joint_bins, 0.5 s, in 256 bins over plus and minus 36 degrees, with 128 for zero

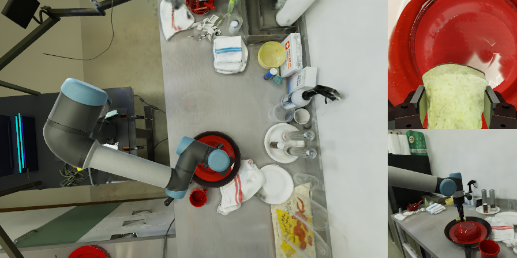R joints -206 -65 87 -112 -90 15, 638 -166 126, 1 -1 -100, -66 -75 0, 45. Camera 555 -81 1046, 0 6 -100, 100 -7 0

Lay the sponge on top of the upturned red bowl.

125 132 122 130 128 125 16
